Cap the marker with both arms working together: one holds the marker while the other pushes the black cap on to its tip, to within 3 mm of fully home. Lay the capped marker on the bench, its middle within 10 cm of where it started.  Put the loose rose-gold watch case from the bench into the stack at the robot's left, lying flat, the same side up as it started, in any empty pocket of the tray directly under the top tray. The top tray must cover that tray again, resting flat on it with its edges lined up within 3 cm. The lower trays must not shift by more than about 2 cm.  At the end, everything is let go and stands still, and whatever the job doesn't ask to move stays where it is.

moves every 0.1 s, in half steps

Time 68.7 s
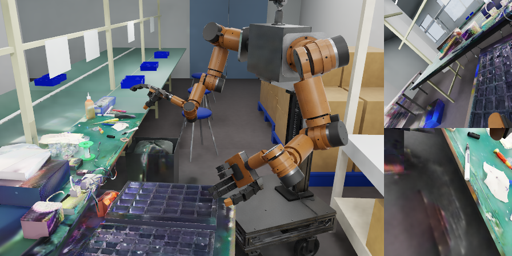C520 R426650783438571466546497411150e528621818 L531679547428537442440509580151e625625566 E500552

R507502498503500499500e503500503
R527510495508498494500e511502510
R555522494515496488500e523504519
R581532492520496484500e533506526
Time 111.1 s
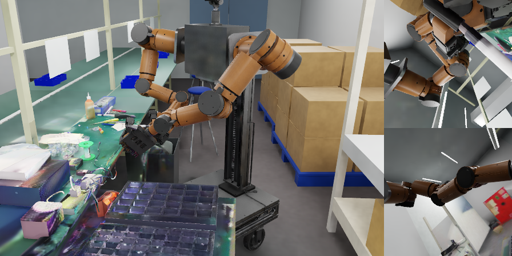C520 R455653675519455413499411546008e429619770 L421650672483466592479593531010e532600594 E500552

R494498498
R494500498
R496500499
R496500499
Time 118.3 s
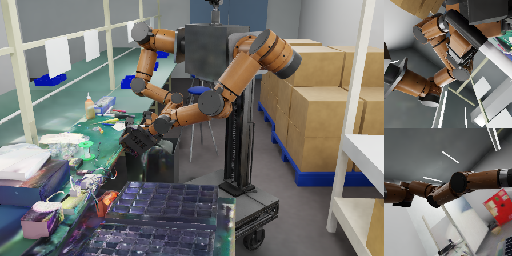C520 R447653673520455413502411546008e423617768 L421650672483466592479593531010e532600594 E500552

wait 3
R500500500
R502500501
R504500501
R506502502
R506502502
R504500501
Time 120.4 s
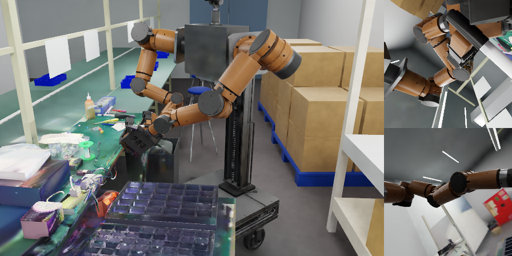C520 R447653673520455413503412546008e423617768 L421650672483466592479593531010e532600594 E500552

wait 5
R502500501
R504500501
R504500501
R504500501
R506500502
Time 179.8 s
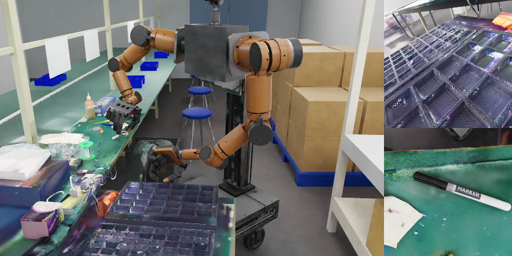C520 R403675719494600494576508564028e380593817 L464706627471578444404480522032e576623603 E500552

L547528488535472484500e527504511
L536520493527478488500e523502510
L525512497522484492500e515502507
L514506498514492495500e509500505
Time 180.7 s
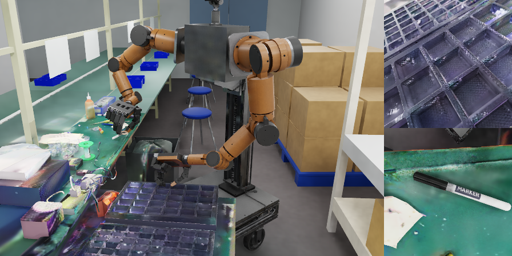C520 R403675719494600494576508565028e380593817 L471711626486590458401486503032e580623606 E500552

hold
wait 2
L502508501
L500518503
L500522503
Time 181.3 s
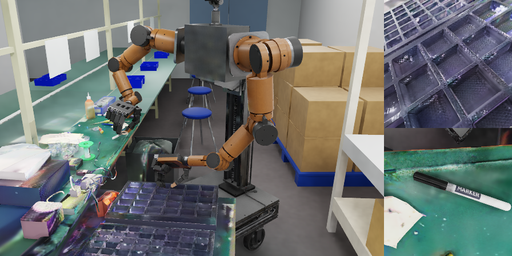C520 R403675719494600494576508565028e380593817 L472713626486590458401486503032e578623606 E500552

L502522501
L499520502500498500500
L499520502
L499520502
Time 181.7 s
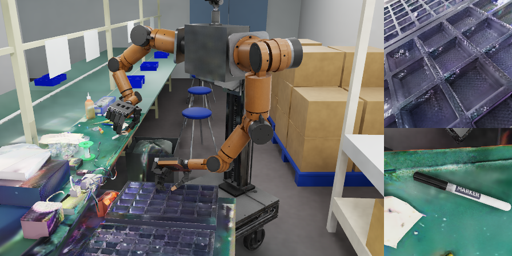C520 R403675719494600494576508565028e380593817 L472718626486590458401486502032e572622608 E500552

L500522500
L500518500
L497514500
L497514500
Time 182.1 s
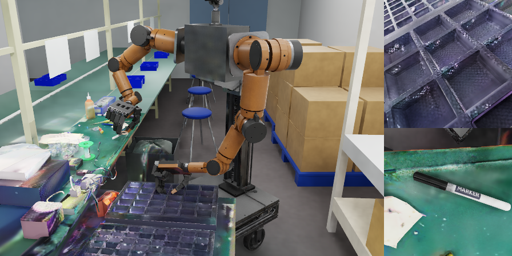C520 R403675719494600494576508565028e380593817 L472722626486590458401486502032e564620608 E500552

L497510500
L497506500500500500493
L497506500500500500493
L497506500501500498494e464488497
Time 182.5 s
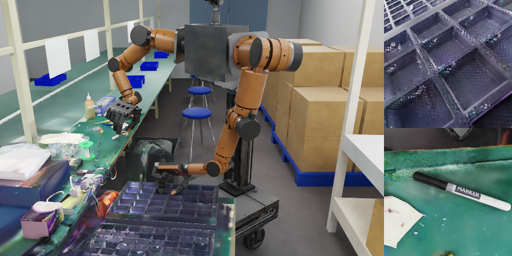C520 R403675719494600494576508565028e380593817 L471723626486590458401486503023e555617607 E500552

L494504498501498498494
L497502498500506500489
L500502500500516500491
L498502496498518499500
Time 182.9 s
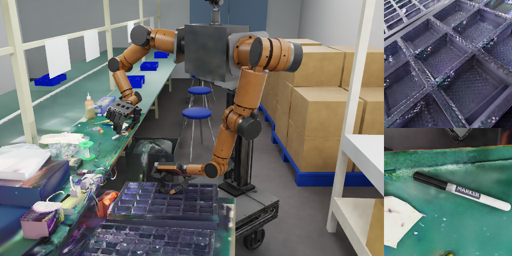C520 R403675719494600494576508565028e380593817 L471724627484590459401487511006e551616604 E500552

L499500494500516500500
L499496494500508500500
L498494496
L499486502e451470475
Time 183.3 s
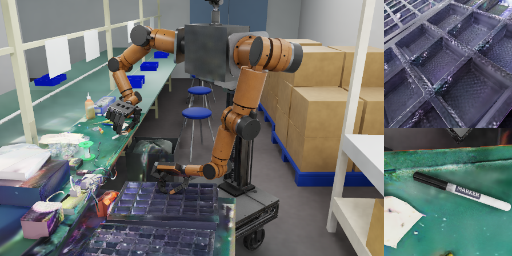C520 R403675719494600494576508565028e380593817 L471723626482590460402487515007e548614601 E500552

L500482503e433458468
L495478496
L498478499
L496478499
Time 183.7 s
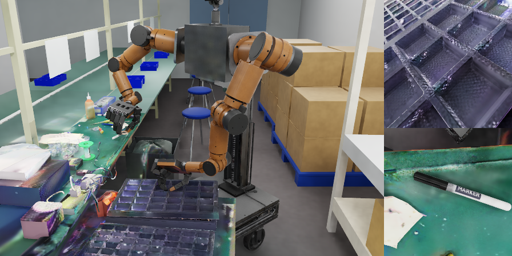C520 R403675719494600494576508564028e380593817 L471718626482590460402487516007e537607596 E500552

L498480499
L500488500
L498496499
hold
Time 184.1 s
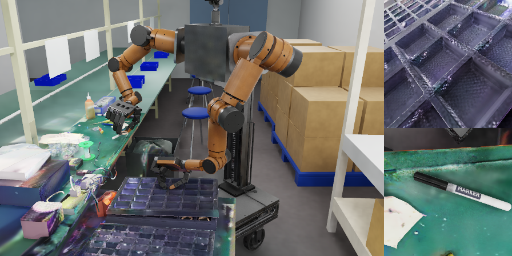C520 R403675719494600494576508564028e380593817 L471716626482590460402487516007e534604595 E500552

hold
L503498490
L506496479
L507496475
L507498475500502500500
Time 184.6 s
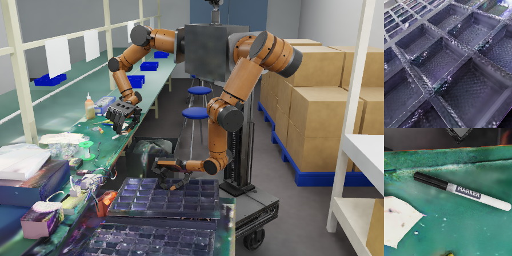C520 R403675719494600494576508564028e380593817 L472716622482590460402487516007e533603593 E500552

L507498475
L507496475
L508496476
L508496476500502500500
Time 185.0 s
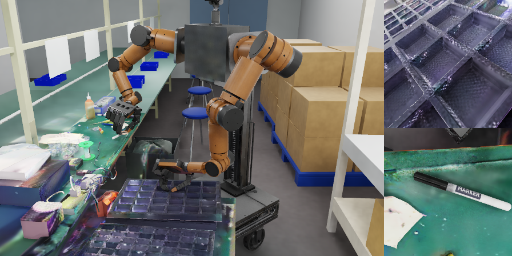C520 R403675719494600494576508564028e380593817 L474715617481590460402487517007e532602589 E500552

L507496475
L507496475
L508496476
L507496475497502500500
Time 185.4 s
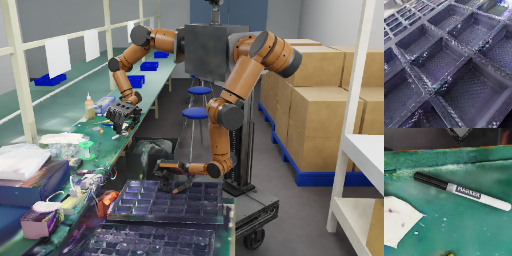C520 R403675719494600494576508564028e380593817 L475714612481590460402487518007e532601586 E500552

L506496476
L507496478
L508496476
L507496475
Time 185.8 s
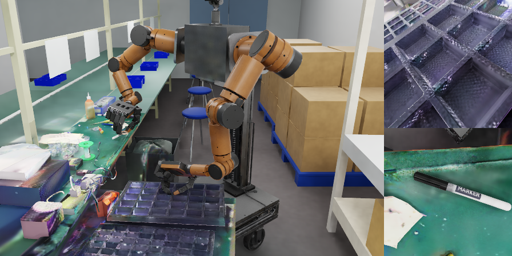C520 R403675719494600494576508564028e380593817 L477713607481589460403487518007e531600583 E500552

L507496475500502500500
L507496475
L507498475
L507498478
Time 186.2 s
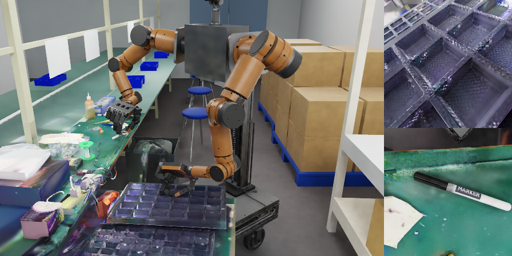C520 R403675719494600494576508564028e380593817 L479712602480589460403487519007e532600580 E500552

L505498486
L504498488
L505496484
L505498484500502500500
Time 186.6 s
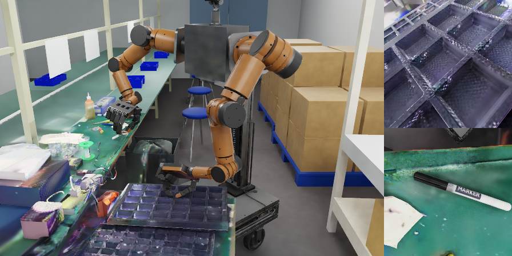C520 R403675719494600494576508564028e380593817 L480712599480589460403487520007e532600578 E500552

L504498485
L505498486
L504498488
L503498490
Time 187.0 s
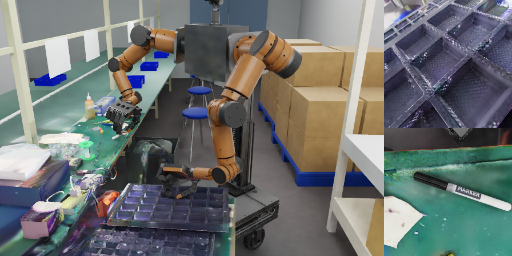C520 R403675719494600494576508564028e380593817 L480711596480589460403487520007e532599577 E500552

L503498490
L503498490
L502500491
L503500492
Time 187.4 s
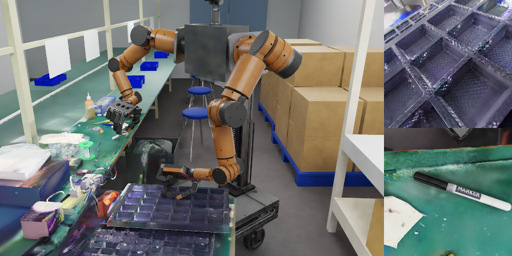C520 R403675719494600494576508564028e380593817 L481711594480589460403487520007e533599576 E500552

L503498492
L502498494
L501500496
L501500496
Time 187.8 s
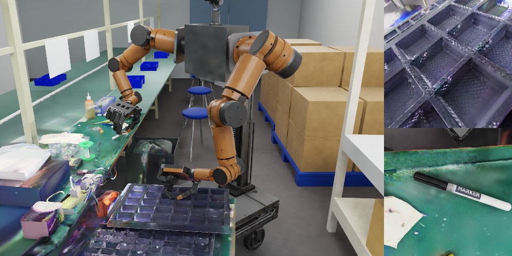C520 R403675719494600494576508564028e380593817 L481710593480589460403487520007e533599575 E500552

L502500494
L504500495
L502500497
L501500496
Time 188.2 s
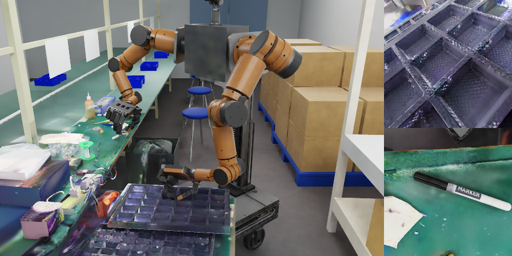C520 R403675719494600494576508564028e380593817 L482710592480589460403487520007e533599574 E500552

L502498494
L502498494
L501500496
L501500496
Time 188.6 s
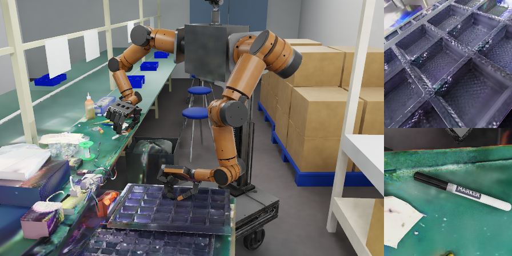C520 R403675719494600494576508564028e380593817 L482710591480589460403487520007e533599574 E500552

L501500496
L502500497
hold
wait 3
R502496478497502500500e501508486
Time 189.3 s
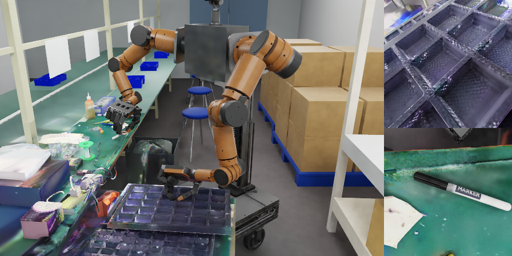C520 R402675718494600494576509564028e380594815 L482710590480589460403487520007e533599574 E500552

R506486427491506498500e505528451
R517474374488510496500e511544410
R531462352486512495500e515544385
R535460366488508496500e515532388
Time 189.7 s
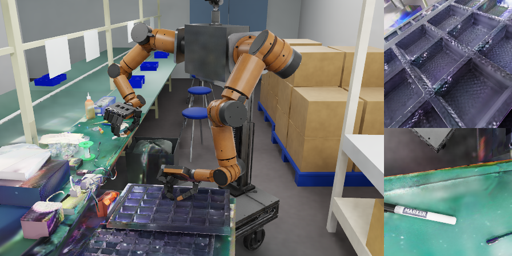C520 R406669693495599487582512557028e383601799 L482710591480589460403487521007e532599574 E500552

R530470412494502498500e512516426
R515486464e505504471
R504498495
hold
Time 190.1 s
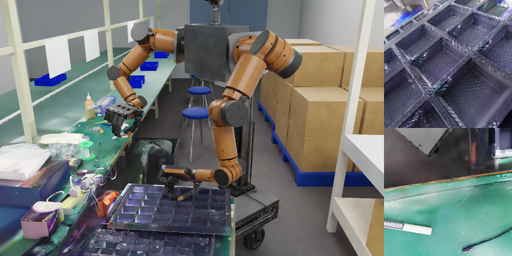C520 R409666685496599485582512556028e384603790 L482710590480589460403487520007e533599574 E500552

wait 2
R510504490500496500500e503502492
R541512466500488500500e514512475
R579522437501478498500e530522455
R614530416503470500500e546526434
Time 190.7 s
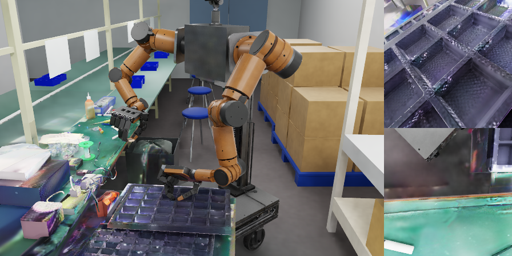C520 R422670675498599486574511566028e389606783 L482710590480589460403487520007e533599574 E500552

R635532405505466504500e560528420
R653534401509462505500e573524410
R653532406511462506500e580514410
R649528416512464507500e586506412
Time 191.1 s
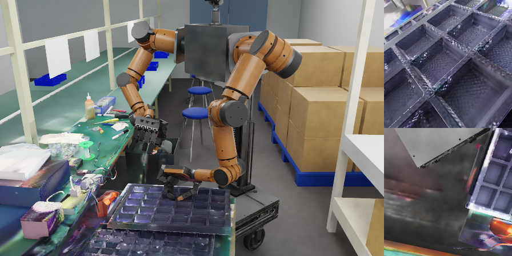C520 R454679655497600493551507586028e404610765 L482710590480589460403487520007e533599574 E500552

R637524431515470509500e586498418
R619518448514474511500e582492430
R597512464511478509500e570488446
R572506475509486507500e555488462
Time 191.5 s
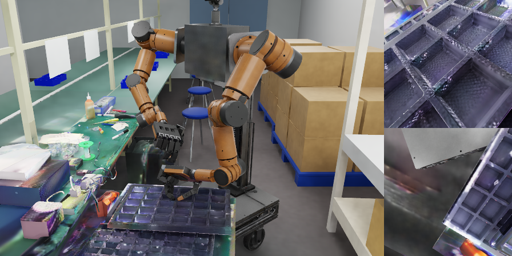C520 R478683645490599503534500594028e420609751 L482710590480589460403487520007e533599574 E500552

R538502487506492505500e533492477
R515500497e511498493
hold
hold
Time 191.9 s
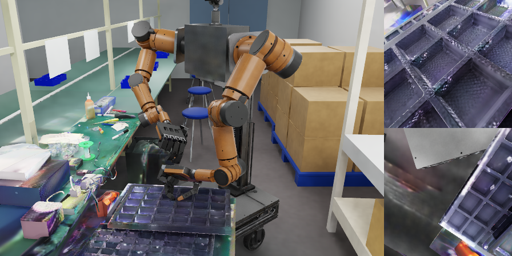C520 R481684644489599505532499595028e424608749 L482710590480589460403487520007e533599574 E500552

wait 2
R502508501
R502518501
R502520501
R502520501500502500500
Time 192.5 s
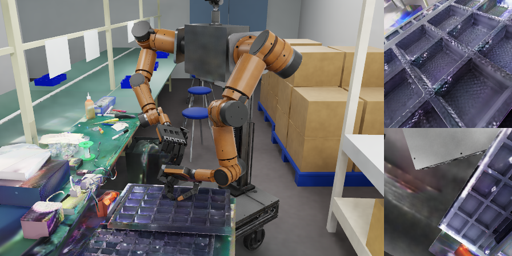C520 R482687644489599505532499595028e426608748 L482710590480589460403487520007e533599574 E500552

R503520502
R503520502
R503520502
R503520502
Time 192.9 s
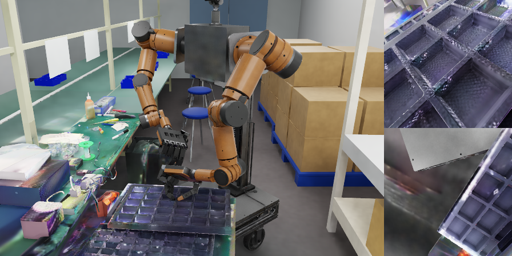C520 R482692645490599505533499594028e431608748 L482710590480589460403487520007e533599574 E500552

R506520495485500496500
R508518486469500491500
R511518489466498494500
R513508477456498494500e562566515
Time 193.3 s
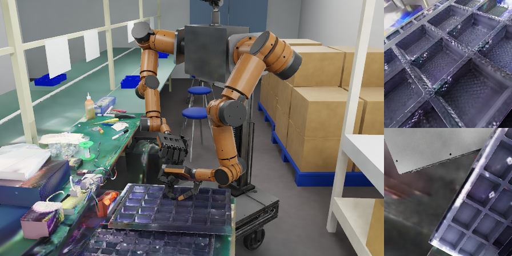C520 R483698644495600492535509593028e443611748 L483710591480589460403487520007e531599573 E500552

R515506481472496496500e532554507 L497504498
R510506487489494501500e508516486
R501526498512498507500 L498492499
R500522500517498508500 L503482500
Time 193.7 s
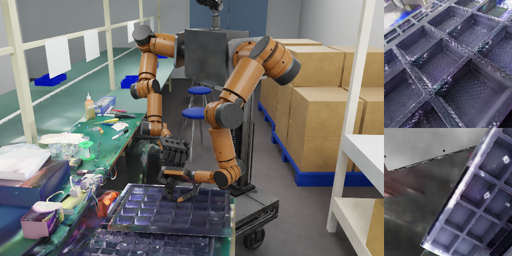C520 R484701642494599489533512593028e445615746 L482712591480589460403487520007e529601573 E500552

R501518496509500502500 L500484500
R500522497 L500492500
R500528500
R500528500
